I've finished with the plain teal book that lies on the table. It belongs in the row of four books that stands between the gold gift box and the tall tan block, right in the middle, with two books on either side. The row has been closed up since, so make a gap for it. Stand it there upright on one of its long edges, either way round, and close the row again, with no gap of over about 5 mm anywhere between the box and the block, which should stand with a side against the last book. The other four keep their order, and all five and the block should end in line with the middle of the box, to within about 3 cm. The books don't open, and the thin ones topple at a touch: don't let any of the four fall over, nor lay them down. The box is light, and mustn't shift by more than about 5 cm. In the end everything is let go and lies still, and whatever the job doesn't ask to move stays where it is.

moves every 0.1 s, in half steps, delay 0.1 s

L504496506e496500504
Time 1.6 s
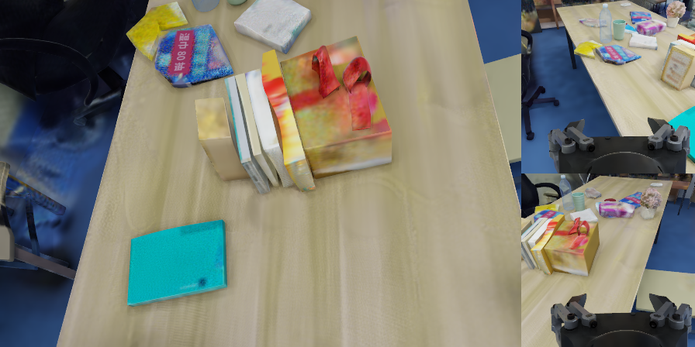C559 R560612288474558577595500531090e547583147 L335614300535558573591498459090e333580159

L516486525506504500500e485500513
L536470549512508497500e470500528
L556460570516512495500e457500545
L575446586519514492500e447500560
L594434597521516490500e440496575
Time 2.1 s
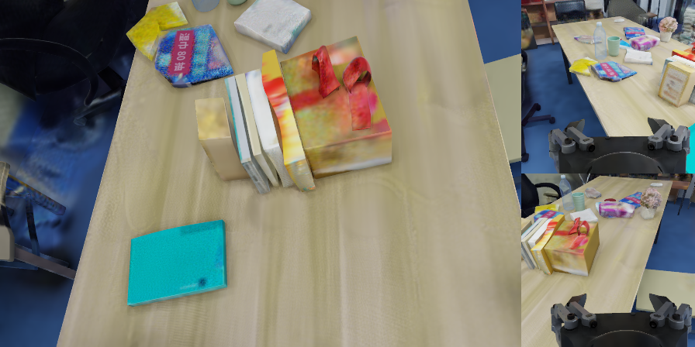C559 R560612288474558577595500531090e547583147 L345605314541548577588499453090e325579168

L612424602523518488500e435490591
L626416600523516484500e434484605
L640414593519516482500e439476617
L651418584515516481500e444468629
L656424574509514481500e453456638
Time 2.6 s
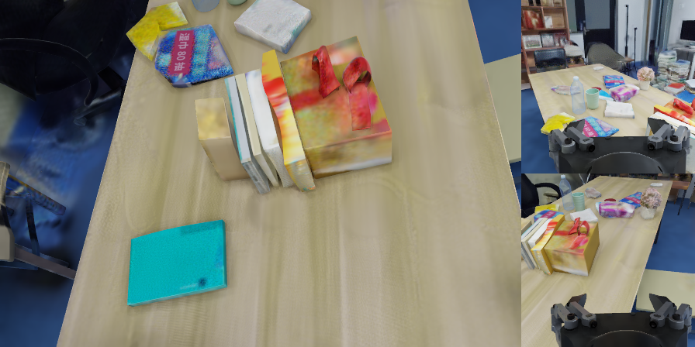C559 R560612288474558577595500531090e547583147 L377583340557526578581496442090e310574195

L657438562501512482500e465446643
L658452548497508484500e479436646
L651476536489504489500e493426645
L644502523484502495500e509418642
L631522514480498500500e525412634
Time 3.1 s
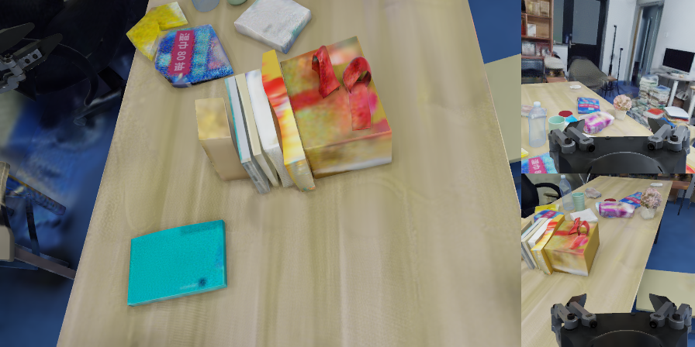C559 R560612288474558577595500531090e547583147 L415572354563522575578481440090e306557231

L611546503477494508500e538404623
L590564493475492514500e551406610
L567578483473488520500e560408598
L542584477474486524500e567410585
L522584472478484528500e570416571
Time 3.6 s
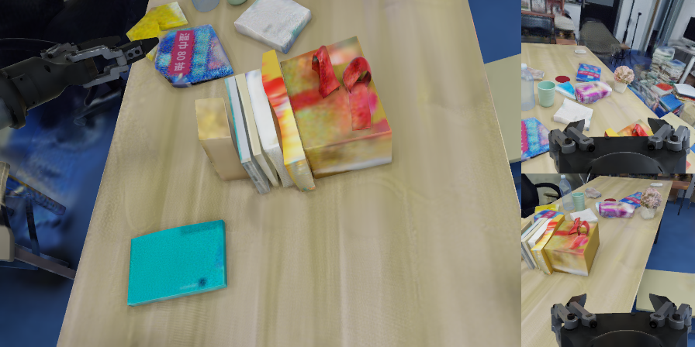C559 R560612288474558577595500531090e547583147 L435589352550547573587479455090e318534259

L500578474482482529500e571424559
L486570471484484529500e568434545
L476558474488486527500e559444532
L474544476492488523500e550456522
L477532482493490517500e537468515
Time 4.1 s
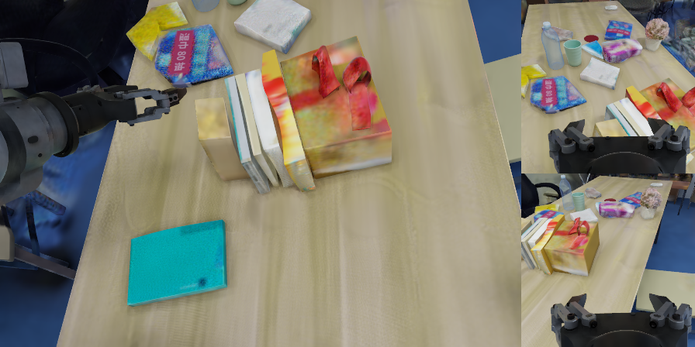C559 R560612288474558577595500531090e547583147 L431606346525566571596496471090e333519271

L485518489497494510500e523482508
L494506496e508494503
hold
hold
hold
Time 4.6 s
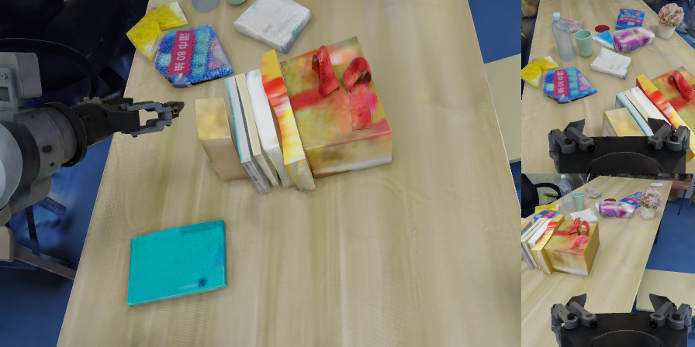C559 R560612288474558577595500531090e547583147 L429608345520568571596500473090e340516275

hold
L502506506500496500500e511500511
L514516523500488502500e541502541
L531532538500476502500e582510578
L555554534498468500500e618526601
L577578508494466500500e643548607
L590592477488466499500e650568599
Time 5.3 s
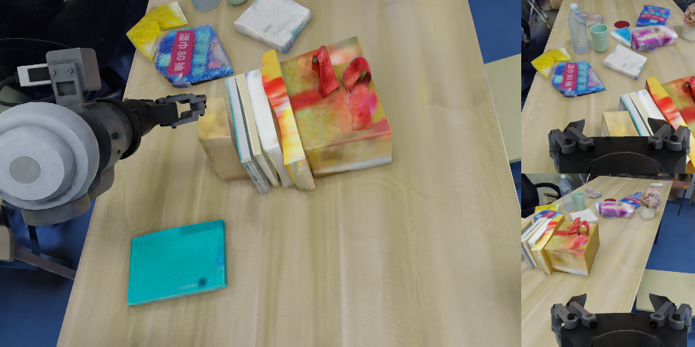C559 R560612288474558577595500531090e547583147 L438619350501569572600502497090e359521290

L594596447484468495500e640578577
L581582435486474495500e614574551
L554554450488484497500e572550528
L525522480494494498500e529522510
L506502502
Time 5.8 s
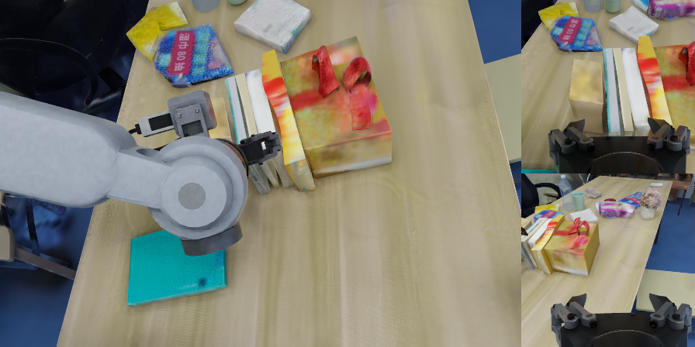C559 R560612288474558577595500531090e547583147 L454636338490577563599500516090e384534304

hold
hold
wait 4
L500502502500498500472
L498506506500498500473
L498508506500498500481e487532507
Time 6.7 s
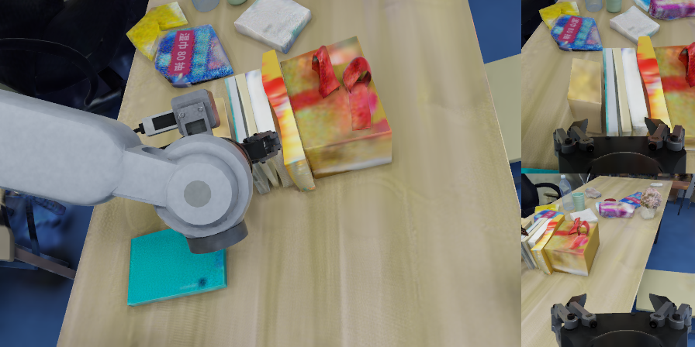C559 R560612288474558577595500531090e547583147 L454636339489577563599500517067e385536304

L499508508498498500495e485538509
L500512504
L499508508500498498500
L498508506500498498500
L497508508498496500500
